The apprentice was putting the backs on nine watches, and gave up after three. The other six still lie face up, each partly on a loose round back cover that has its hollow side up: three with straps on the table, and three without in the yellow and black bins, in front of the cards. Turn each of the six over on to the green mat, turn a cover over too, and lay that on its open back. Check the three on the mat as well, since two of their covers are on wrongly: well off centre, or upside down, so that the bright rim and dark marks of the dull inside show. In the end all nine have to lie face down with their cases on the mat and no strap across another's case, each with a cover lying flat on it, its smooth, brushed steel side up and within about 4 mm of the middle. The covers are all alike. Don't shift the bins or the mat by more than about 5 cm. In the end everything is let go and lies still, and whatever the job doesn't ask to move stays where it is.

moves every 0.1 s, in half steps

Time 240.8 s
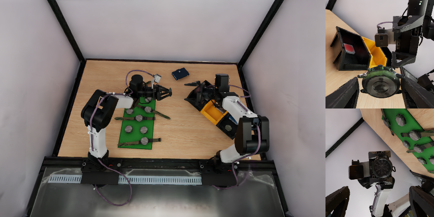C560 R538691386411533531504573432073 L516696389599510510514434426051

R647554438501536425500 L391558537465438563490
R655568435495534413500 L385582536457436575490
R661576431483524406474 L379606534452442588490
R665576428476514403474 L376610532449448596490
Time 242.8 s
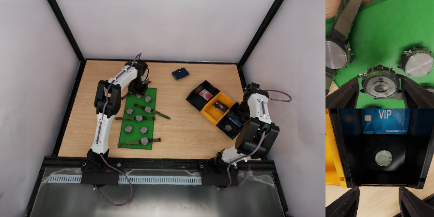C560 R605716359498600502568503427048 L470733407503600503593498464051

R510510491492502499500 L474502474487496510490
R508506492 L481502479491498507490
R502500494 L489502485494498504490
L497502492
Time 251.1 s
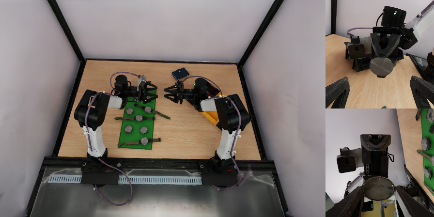C560 R508696388400503505502596473039 L500695388600503503504470405075

R488456497510492506500 L513468490515508495500
R489462500508494506500 L512472492513506495500
R489462500508496506500 L508478492510504498500
R491466501508496506500 L502486496505502498500
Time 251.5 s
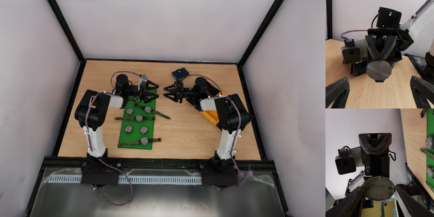C560 R507694388400501503500597476039 L502693387600501500500475403075

R494478500506498502500 L500492500
R498486499 L498492499
R500494500 L497494501
R500496500 L497496501
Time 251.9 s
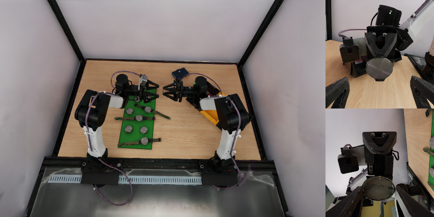C560 R507692388400500502500597477039 L502692387600500499499476403075

L498496499
L500496500
R500496500 L497496501
R500496500 L498496499
R500494500 L500496500
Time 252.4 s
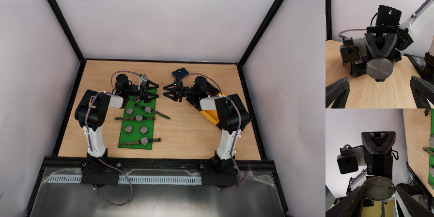C560 R507692388400500502500597476039 L502692387600500499499476403075

R500496500
hold
hold
hold
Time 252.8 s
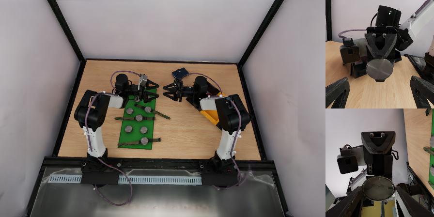C560 R507691388400500502500597476039 L502691387600500499499476403075

hold
L504502502
L506500500
L515498500
L526496500
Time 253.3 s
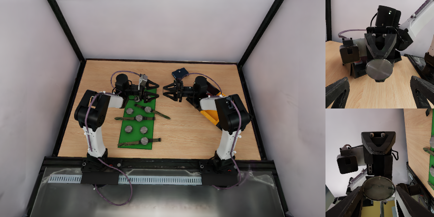C560 R507691388400500502500597477039 L502691387600500499499477403075

L532496501
L533498503
L524504506
L516508509
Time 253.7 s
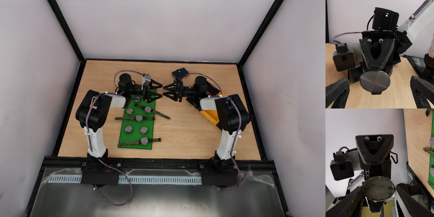C560 R507691388400500502500597477039 L506689386600500498498478402075

L510510508
L508510508
L506512507
L507510505
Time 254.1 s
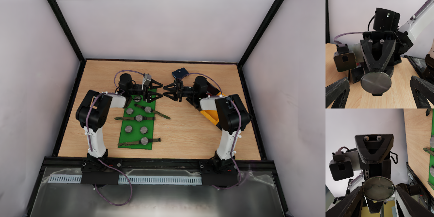C560 R507691388400500502500597477039 L507689386600500499499478403075

L506510507
L507510505
L505510504
L501512503
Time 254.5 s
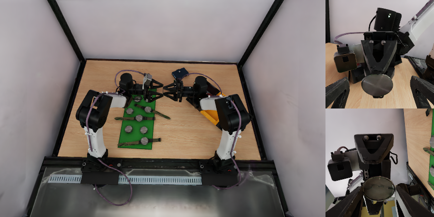C560 R507691388400500502500597477039 L507689387600500499499477403075

L501512503
L499510502
L499510502
L499508502
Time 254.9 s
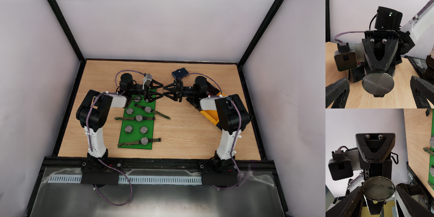C560 R507691388400500502500597477039 L507690387600500499499476403075

L499506502
hold
hold
hold
hold
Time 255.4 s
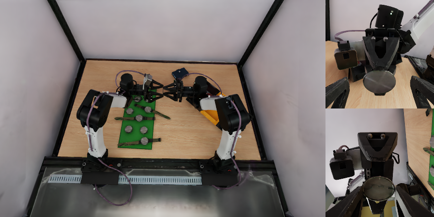C560 R507691388400500502500597477039 L508691387600501499500475403075

L498498499502500501460
L500498500502500501460
L500498500502500501471
L499496497500500500494
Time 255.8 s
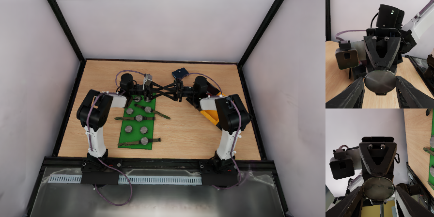C560 R507691388400500502500597477039 L508691387600501500500476403038

L499496497500500500495
L499496497500500500495
R500500500500500500528 L499496497500500500505
R500500500500500500528
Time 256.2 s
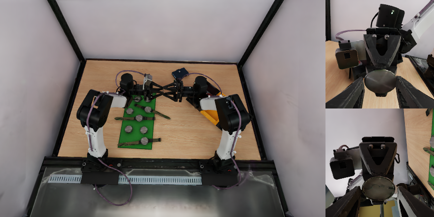C560 R507691388400500502500597477055 L508691387600501500500475403038

R500500500500500500521 L499496497
L499494497
L499494497
L499494497
R506500500 L496494498
R511500500 L492494499
R522502499 L483496499
R533502499 L474496500
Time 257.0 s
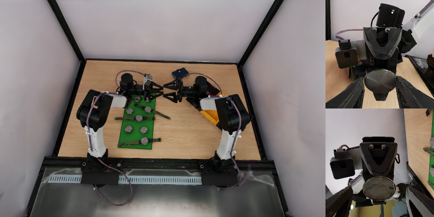C560 R507691388400500502500597477065 L507691387600501500500475403038

R534508492509504495500 L462506502493488506500
R530514485516506492500 L448516506485478511500
R510522472529510484500 L438536513472462521500
R492530466541512476500 L436552523463448532500
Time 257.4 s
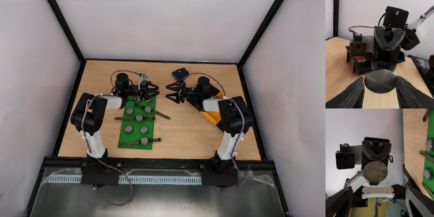C560 R510692387400503505502599487065 L501690388599505509510471405038

R479544467547514466500 L435574531454440543500
R467556465550512458500 L431590534445436553500
R466566466552508448500 L425602534442440565500
R472574469555504441500 L421610534439444572500
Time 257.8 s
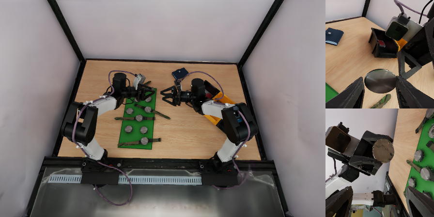C560 R504694381402517512518597513065 L493698392589531532543459420038

R475578468556494433500 L418602535443452580500
R476570468560486430500 L414596529445460585500
R475560472564474425500 L411600521444470592500
R478554469567466424500 L408614511437478597500
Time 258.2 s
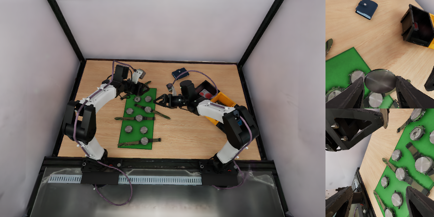C560 R497702376410542514544580542065 L483703400565566539571466438038

R482556466566454419500 L406626502433490602500
R485562463563444416500 L404624490432498606500
R488570462561434413500 L413614479435508598500
R490582461557426407500 L418606472439514594500
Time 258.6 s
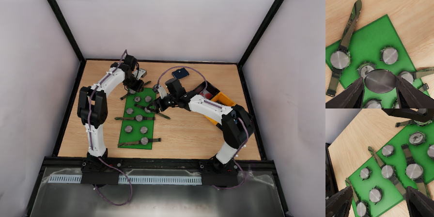C560 R489704372426566512549541576065 L472716405527594520584487447038

R500586459549424410500 L431598462447514573500
R506578459543424414500 L442588463458512558500
R518564468531438431500 L457570462469508537500
R525550478521452446500 L473552471480506522500
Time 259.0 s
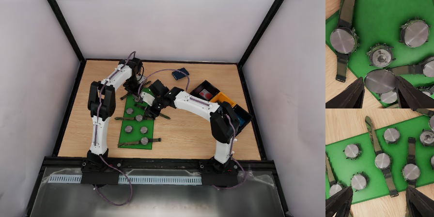C560 R485712367449585509528507596065 L465725403504600503583499444038

R530538485509472463500 L487534484488504512500
R528528490502484475500 L493528486490502509500
R521522491498492484500 L495528487490502509500
R512518492496496490500 L495528485489502506500
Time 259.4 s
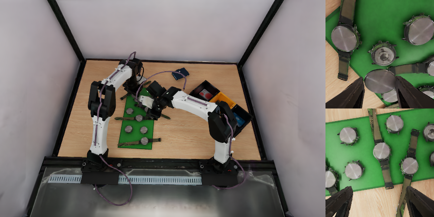C560 R487714366457590509520499598065 L464726403502600503583500444038

R508516492495498491500 L497528486489502506500
R507514494494498493500 L498528484489502506500
R505514493494498493500 L497528486489502506500
R504510495 L498520488492502503500
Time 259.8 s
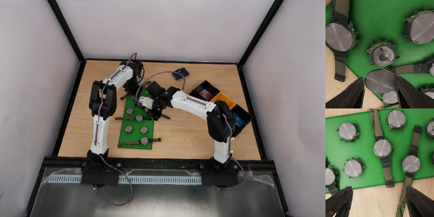C560 R488716366460591508519500598066 L464729401500600500582500443038

R502504496 L499510493
hold
hold
hold
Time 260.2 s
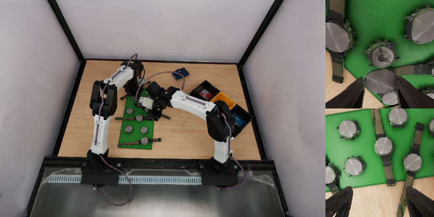C560 R488716365461592507519501598066 L464730401499600499582500443038

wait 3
L500500500
L502502501
L507508505
L511514509
L516522513
L521532517
L524534521
L524528525
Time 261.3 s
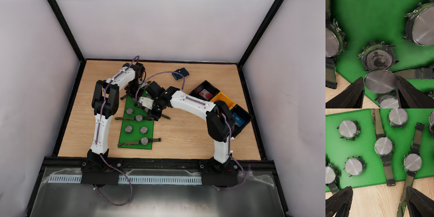C560 R488716365461592507519501598066 L465734400498600495581499442038

L521516528507498499500
L518510529510496498500
L516510529508496497500
L513512525508496497500
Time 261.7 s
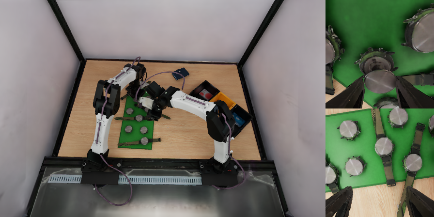C560 R488716365460592507519501598066 L466736401498600495581499441038

L512512522507496499500
L512508522507496499500
L511508520505496498500
L509508519505496498500
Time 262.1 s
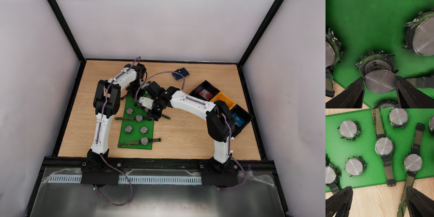C560 R488716365460592507519501598066 L466736401498600496581499441038

L509508519505496498500
L509506519505496498500
L510504517505498498500
L507500514
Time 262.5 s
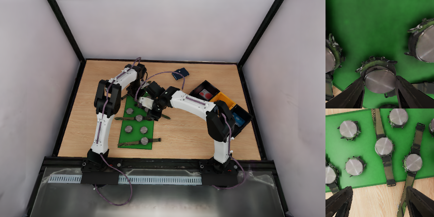C560 R488716365460592507519501598066 L467737403499600497582499442038

L507498509
L505498504
hold
hold
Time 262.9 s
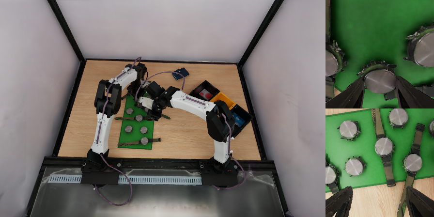C560 R488716365460592507519501598066 L468737404499600499582500443038

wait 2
L496500498
L496500498
L493500501
L490500502
L490500502
L490500502
L490500502
L490502502
L493500501
L494500498
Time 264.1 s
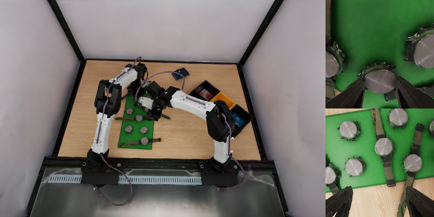C560 R488716365460592507519501598066 L468737404499600499582500442038

L494500498
L494500498
L494500498
L494500498
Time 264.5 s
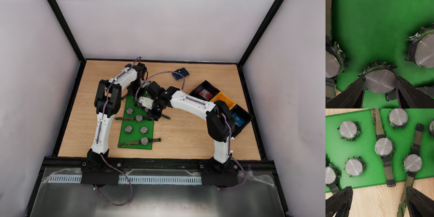C560 R488716365460592507519501598066 L467737404499600499581500442038

hold
hold
hold
hold
L501500498500500500518
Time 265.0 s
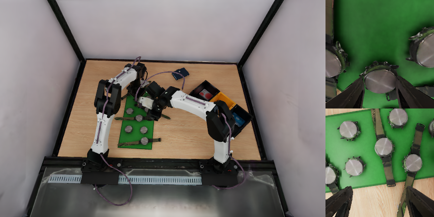C560 R488716365460592507519501598066 L467737405499600499581500442040

L501500498500498500518
L501500498500500500514
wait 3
L501498498
L501496498
L501490498
L501484498
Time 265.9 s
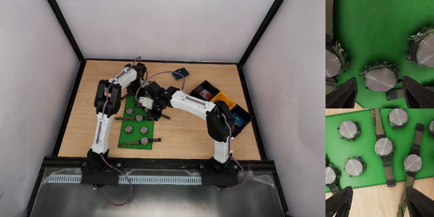C560 R488716365460592507519501598066 L467737404499600498581500442055

L500470500
L501458503
L503434508508504497500
L503416514512508492500
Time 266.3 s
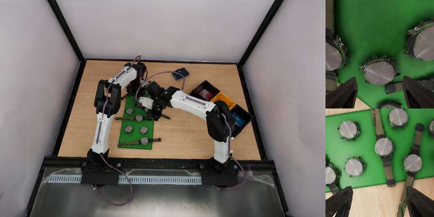C560 R488716365460592507519501598066 L467735403498600496581499442055

L498402514520518484500
L497386518528524479500
L496390520532524476500
L498410514528524479500
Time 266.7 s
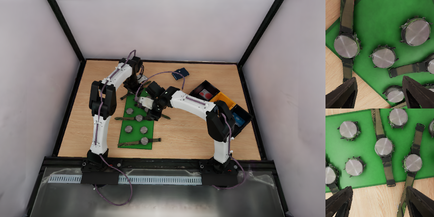C560 R488716365460592507519501598066 L465723405504600504576500435055

L505448513520518484500
L512474512511512489500
L512486512508508490500
L511486511508506492500
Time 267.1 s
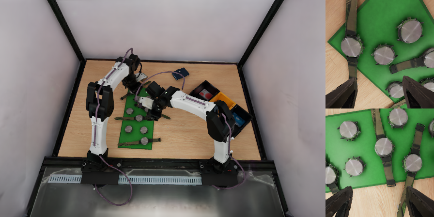C560 R488716365460592507519501598066 L465720405508599507573499431055

L511486511508504492500
L510486513509502493500
L509486510509502495500
L505486509506500496500
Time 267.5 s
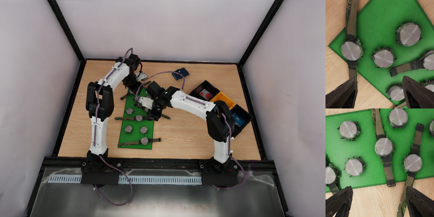C560 R488716365460592507519501598066 L466720406510599509572499430055

L503486503
L501486503
L499488502
L499492502
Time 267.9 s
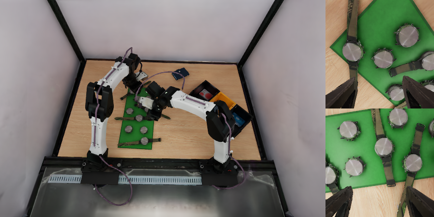C560 R488716365460592507519501598066 L466719406511599510572499430055

L499496502
hold
hold
hold
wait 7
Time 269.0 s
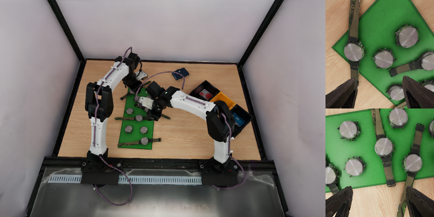C560 R488716365460592507519501598066 L466718406511599511572500430055

hold
L499504497
L499504497
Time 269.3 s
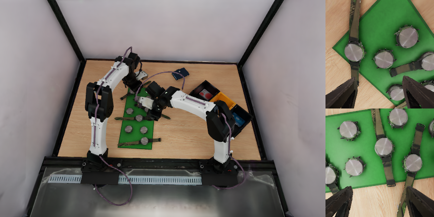C560 R488716365460592507519501598066 L466718407511599511572500430055

done
